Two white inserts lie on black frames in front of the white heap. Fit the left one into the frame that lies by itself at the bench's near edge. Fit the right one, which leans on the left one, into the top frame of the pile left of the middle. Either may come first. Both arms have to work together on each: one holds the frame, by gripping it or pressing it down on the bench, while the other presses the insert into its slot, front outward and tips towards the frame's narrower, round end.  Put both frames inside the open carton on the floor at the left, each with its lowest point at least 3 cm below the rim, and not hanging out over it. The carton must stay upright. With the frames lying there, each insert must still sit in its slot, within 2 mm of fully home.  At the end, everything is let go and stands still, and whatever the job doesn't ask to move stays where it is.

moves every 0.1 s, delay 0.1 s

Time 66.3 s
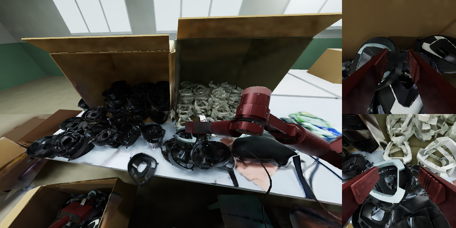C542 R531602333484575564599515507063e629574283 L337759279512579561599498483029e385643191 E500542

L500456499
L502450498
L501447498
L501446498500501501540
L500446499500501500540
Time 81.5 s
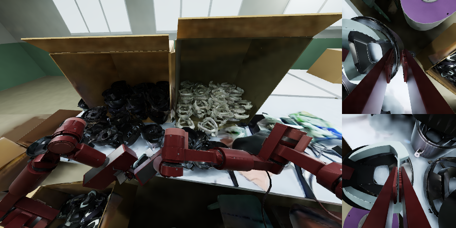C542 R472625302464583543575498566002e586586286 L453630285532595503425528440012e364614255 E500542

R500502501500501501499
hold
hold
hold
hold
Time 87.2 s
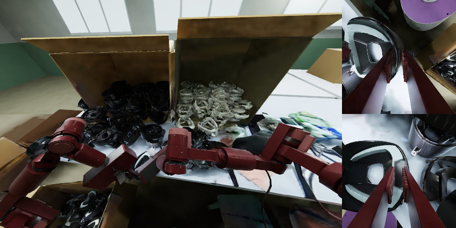C542 R474627304464583543574497567011e589586286 L453630285532595503425528440012e364614255 E500542

hold
R500502500
R500503500
R500502500
R500502500
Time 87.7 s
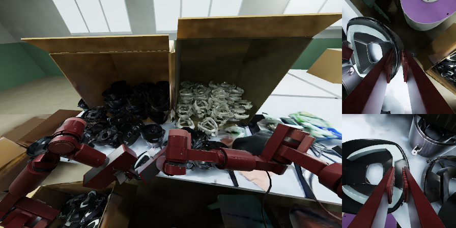C542 R474628304464582543574497567011e589586286 L453630285532595503425528440012e364614255 E500542

hold
R500502500
R499503500
R499503500
R500502500
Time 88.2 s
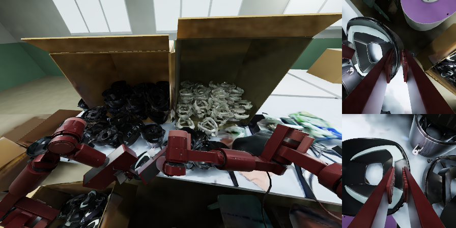C542 R474629304463582544574497567011e589587285 L453630285532595503425527440012e364614255 E500542

R500503500
R500503500
R500500500
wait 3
R500495500
R500489500
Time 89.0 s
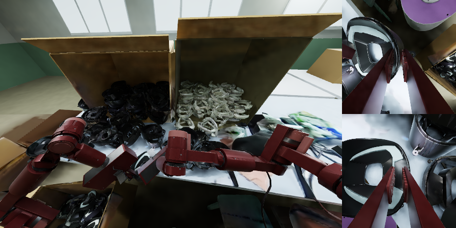C542 R474629304463582544574497567011e589587285 L453630285532595503425527440012e364614255 E500542

R500487500
R500488500
R499488500
R499487500
R500487500
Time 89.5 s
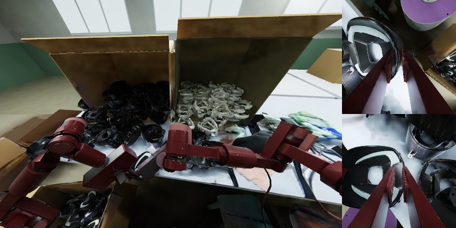C542 R475624305464583544575497567011e589584286 L453630285532595503425527440012e364614255 E500542

R500486500
R500490500
R502490500500500500505 L500495499
R504487500500500500505 L500489498e507501505
R510483502 L500484497e509499508
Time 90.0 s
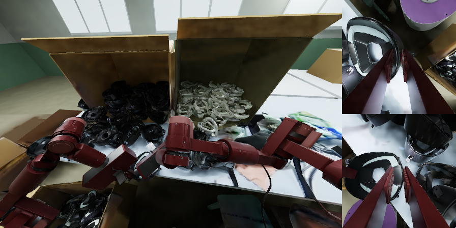C542 R475617305464583543574497567014e588581288 L452630285531595503425527440012e364614255 E500542

R516479503 L501480497
R524476505 L500478495
R530474505 L500476494
R519486504 L500486497
R505497502 L500497499
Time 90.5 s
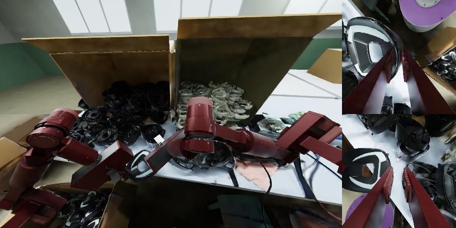C542 R486605306464582544574497567015e596576290 L452619283531595503425526440012e369611262 E500542

hold
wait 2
L501500499500500499490e499502498
L502502496499502497490e499507492
L504506492497504494490e498514484
L507508488496506491490e497519477
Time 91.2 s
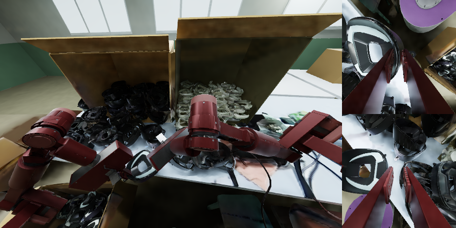C542 R487604306464582544574497567015e597575290 L453619281534594501424528441012e368613260 E500542

L507509485495507488490e497523469
L507511483495507486490e497527461
L506511482495506484490e496527454
L504512482496505483490e496526447
L501511483498504482490e496524441
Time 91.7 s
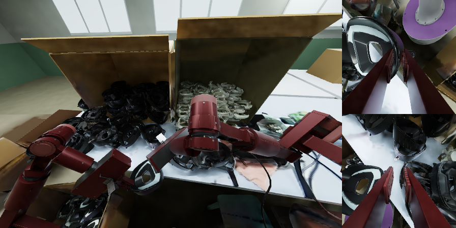C542 R487604306464582544574497567015e597575290 L457623274553584489425541449012e367624244 E500542

L497512484498502481490e496521435
L493512486500500481490e496516431
L487514488502498483490e496510427
L481515489503495485490e496504426
L476516490504493487490e497497425
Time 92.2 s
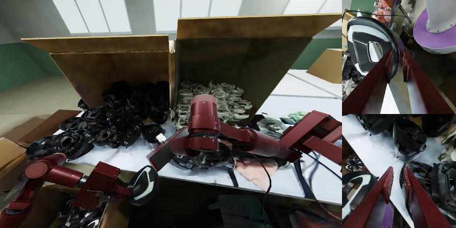C542 R487604306464582544574497567015e597575290 L453629267580559489444568453012e365633205 E500542

L470519490505491490490e497490426
L466520489506490492490e497484428
L463521488506490495490e498479434
L460521488506490499490e498475440
L459520486505490501490e498472445
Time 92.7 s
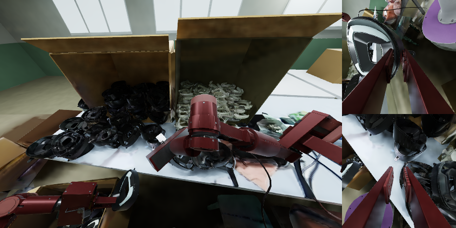C542 R487604306464582544574497567015e597575290 L438638263589546507462581455012e363628171 E500542

L460518486505491502490e498471452
L462516486505492504490e499472459
L466514486504494505490e499474467
L472511488503495504490e499478474
L479508491502496503490e500484482
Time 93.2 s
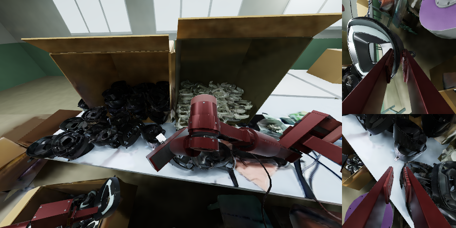C542 R487604306464582544574497567015e597575290 L416648256583549526464584459012e362613146 E500542

L489504494e500491490
L496501498e499496497
hold
hold
hold
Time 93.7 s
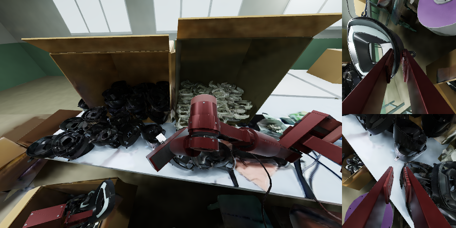C542 R487604306464582544574497567015e597575290 L412649254582550529464583459012e362610142 E500542

hold
L493508503499498502490e501501500
L475529510496493506490e503506504
L451555516492487510490e507514509
L431575517488482513490e511520514
L418589512485478514490e513524518
L413597501483477514490e515526522
